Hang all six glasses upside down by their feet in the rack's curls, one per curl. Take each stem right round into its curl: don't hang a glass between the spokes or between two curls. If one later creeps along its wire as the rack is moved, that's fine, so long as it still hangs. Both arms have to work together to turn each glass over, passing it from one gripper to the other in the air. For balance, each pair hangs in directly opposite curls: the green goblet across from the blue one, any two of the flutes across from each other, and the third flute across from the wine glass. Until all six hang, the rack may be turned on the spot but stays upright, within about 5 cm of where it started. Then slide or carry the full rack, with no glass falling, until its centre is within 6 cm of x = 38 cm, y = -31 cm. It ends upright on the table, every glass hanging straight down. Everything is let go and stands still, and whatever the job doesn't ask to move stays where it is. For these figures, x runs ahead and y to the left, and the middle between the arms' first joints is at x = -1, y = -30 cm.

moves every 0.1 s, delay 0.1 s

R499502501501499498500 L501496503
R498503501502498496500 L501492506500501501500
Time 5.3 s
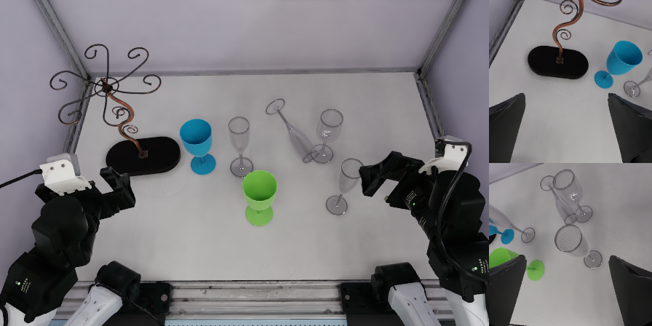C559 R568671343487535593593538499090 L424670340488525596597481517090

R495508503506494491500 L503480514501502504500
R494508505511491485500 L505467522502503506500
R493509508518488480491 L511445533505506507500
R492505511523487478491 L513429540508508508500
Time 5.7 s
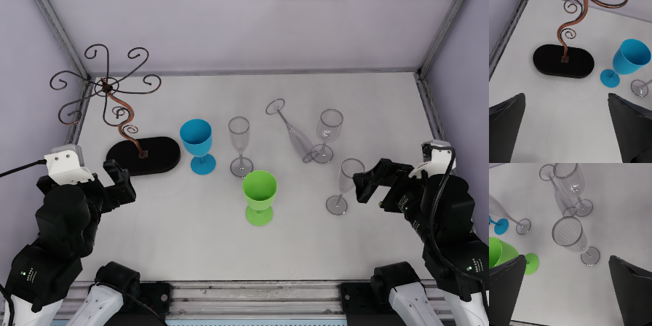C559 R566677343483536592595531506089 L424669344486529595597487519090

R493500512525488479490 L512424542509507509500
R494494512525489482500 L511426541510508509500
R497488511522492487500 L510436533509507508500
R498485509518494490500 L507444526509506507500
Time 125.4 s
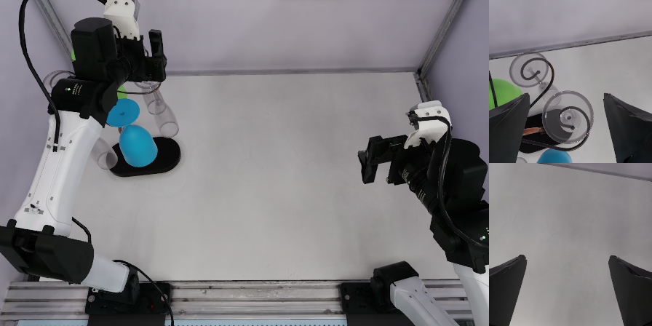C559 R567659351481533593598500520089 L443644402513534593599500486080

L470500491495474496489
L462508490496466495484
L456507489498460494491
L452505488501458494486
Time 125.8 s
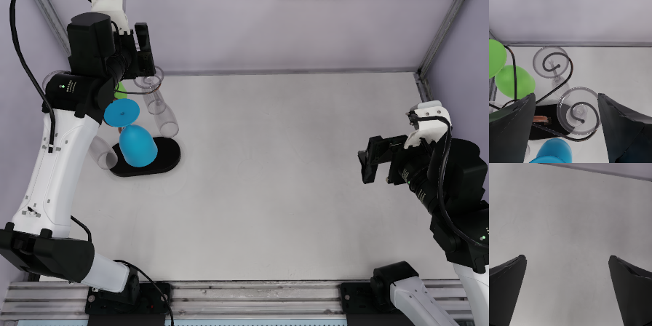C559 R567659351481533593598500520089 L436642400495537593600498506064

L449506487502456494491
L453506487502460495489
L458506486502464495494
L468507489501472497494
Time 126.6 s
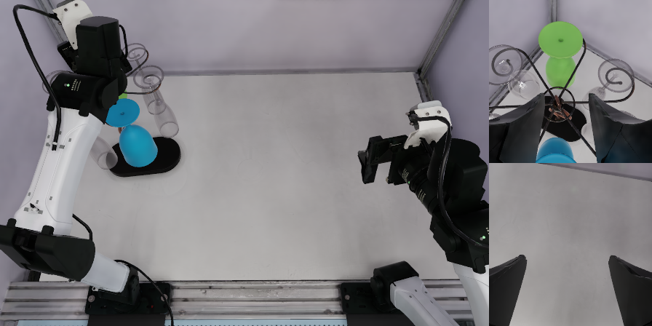C559 R567659351481533593598500520090 L419644396451535579583490556046

L494499496500495500500
L494500496500496500500
L495500497500496500500
L496500497499497500500
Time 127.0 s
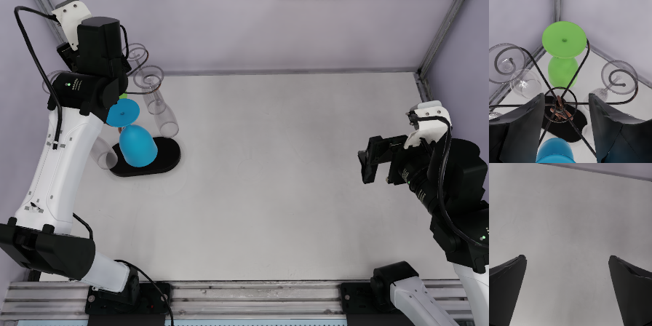C559 R567659351481533593598500520090 L419644396449535578581490558046

L497500497
L498499498
hold
hold
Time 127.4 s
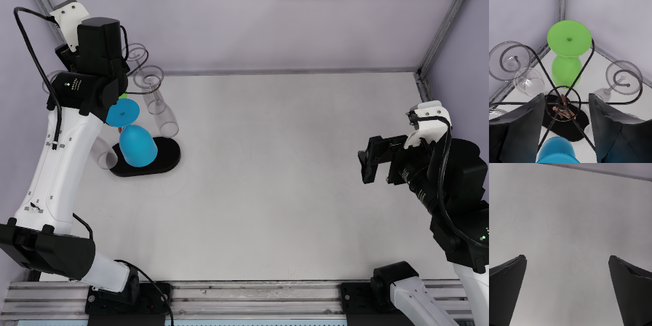C559 R567659351481533593598500520090 L418644395447536577580490560046

hold
hold
hold
hold
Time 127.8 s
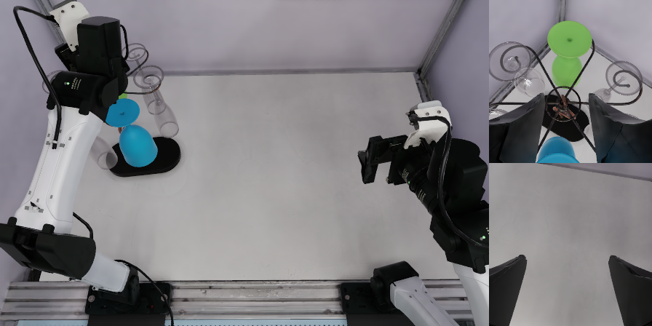C559 R567659351481533593598500520090 L418644395447536577580491560046

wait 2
L499505502499500500495
L498510504497499501495
L496519506494498501488
L493527509492497501491
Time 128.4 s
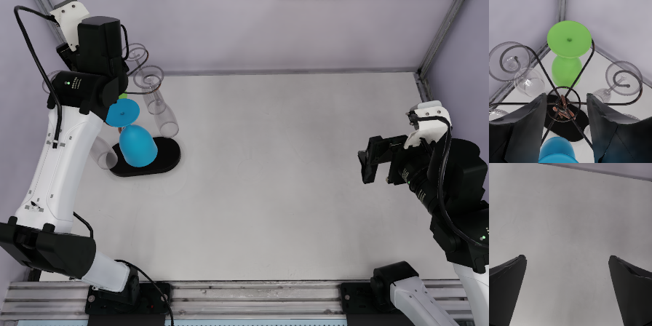C559 R567659351481533593598500520090 L418645396447536576580491560040

L492529507492497501490
L491529504493497501495
L492527500495497501500
L494527500496498500500
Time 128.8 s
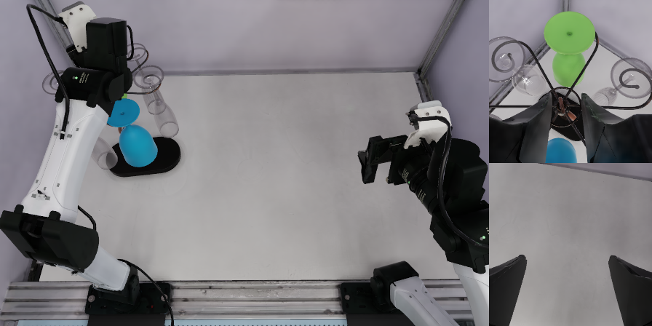C559 R567659351481533593598500520090 L417651398445541573579496561029

L494522500
L494516500
L494509500
L495503499503499499500
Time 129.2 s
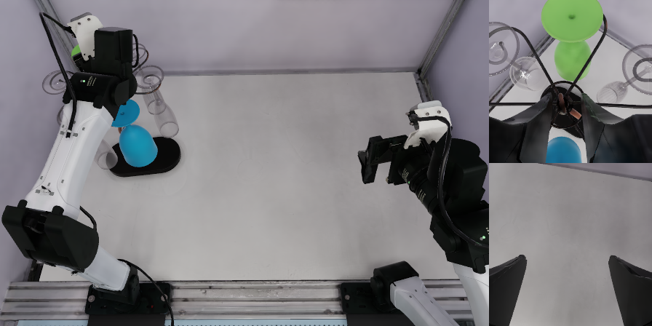C559 R567659351481533593598500520090 L417658398445544571579499562029

L495499498503499499500
L495499498503499499500
L495500497
L495500497
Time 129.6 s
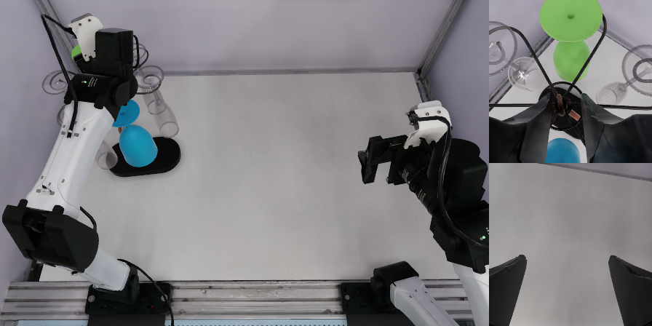C559 R567659351481533593598500520090 L417658399445543571579499562029

L496500497
L498499499
hold
hold
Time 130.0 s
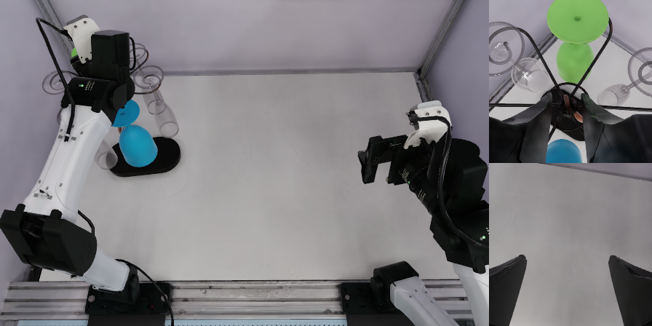C559 R567659351481533593598500520090 L415658398444542571578497563029

L501502500
L501502500
L501502500
L501502500
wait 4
L500501500499500500472
L500501500499500500472
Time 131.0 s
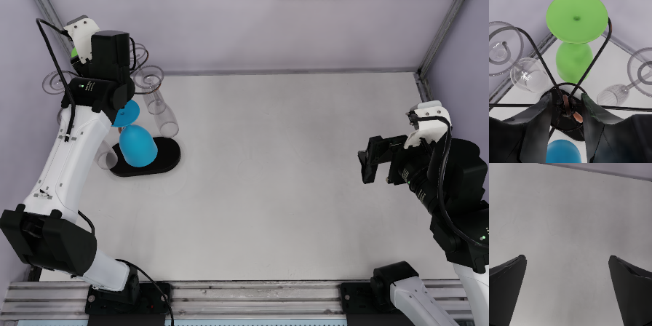C559 R567659351481533593598500520090 L416658398444542571578497563023

L500501500499500500483
L500501500499500500488
L500501500499500500488
L500500500499500500488
L500497500
L500494500
L500485500
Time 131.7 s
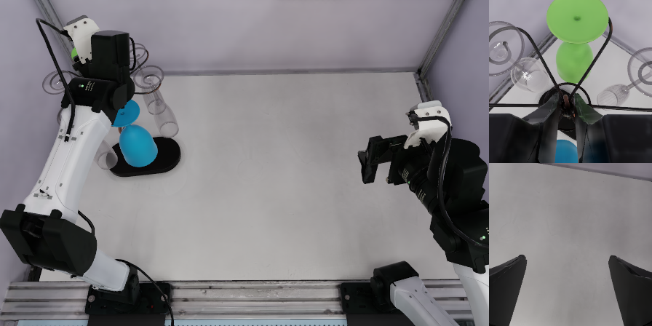C559 R567659351481533593598500520090 L415658398444542571578497563013

L500476500
L500466500
L500456500504500501490
L499449500507500501490
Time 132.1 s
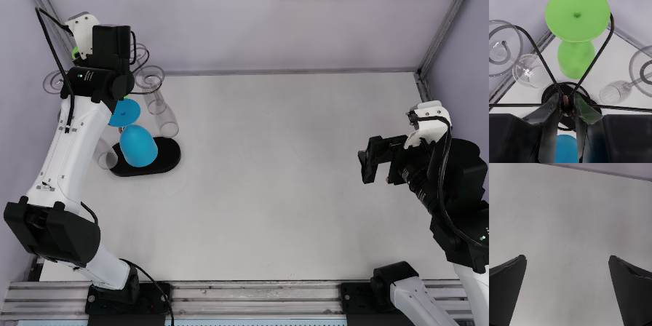C559 R567659351481533593598500520090 L416658398445549568578501562013

L497442499510499501490
L496441500514498501490
L494439500517497502490
L492440502521496502490
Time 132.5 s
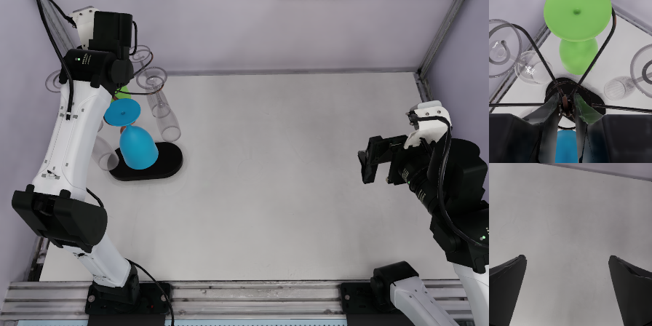C559 R567659351481533593598500520090 L418657397448556564580507559013

L492440504523495502490
L492441507524495502490
L492441508524495502490
L492440508524495502490
